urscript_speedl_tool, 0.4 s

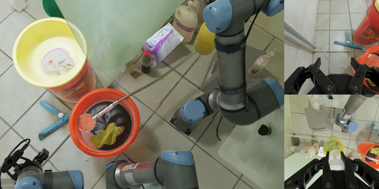R 281 789 543, 0 100 1, -54 1 -84, 36. L -433 1006 45, -38 87 31, 62 -1 78, 88. Camera 1427, 0 95 31, 100 0 0

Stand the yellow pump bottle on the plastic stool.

speedl(in_tool([0.013, -0.014, -0.011, 0.00, 0.00, 0.06]), a=5) # right
rq_move(254) # right
speedl(in_tool([0.000, 0.000, 0.000, 0.00, 0.00, 0.00]), a=5) # left
rq_move(0) # left
